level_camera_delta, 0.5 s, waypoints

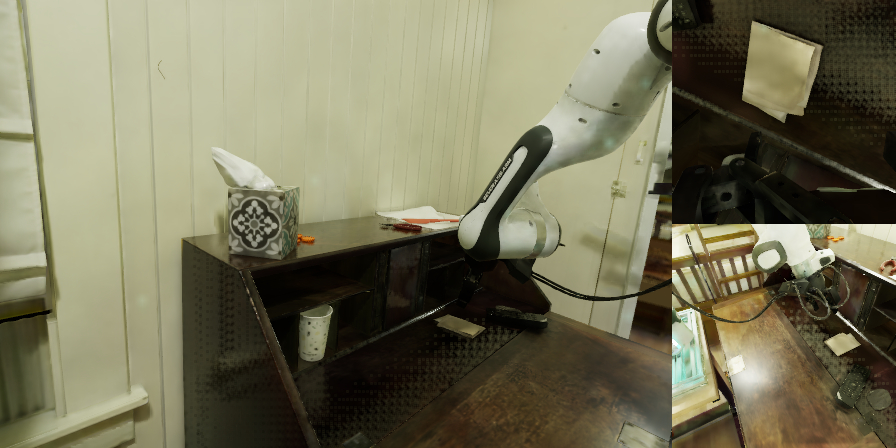R 350 338 868, -3 90 43, -48 36 -80, 88. Camera 467, 1 20 98, 100 -6 0

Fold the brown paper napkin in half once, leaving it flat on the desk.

R499499500501501501499
